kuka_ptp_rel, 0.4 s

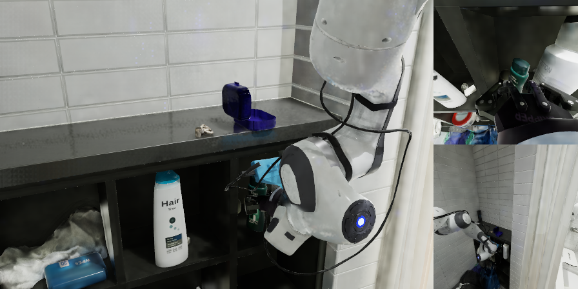R joints 11 83 -21 -82 -149 134 11, 711 -170 106, 85 -40 -34, -44 -90 -3, 35. Camera 250 490 545, 62 -70 -36, -75 -66 -1

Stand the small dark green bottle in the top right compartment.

PTP_REL {A1 -1.09, A2 2.09, A3 0.20, A4 3.52, A5 0.43, A6 1.21, A7 -0.67}
GRIP(0.5)
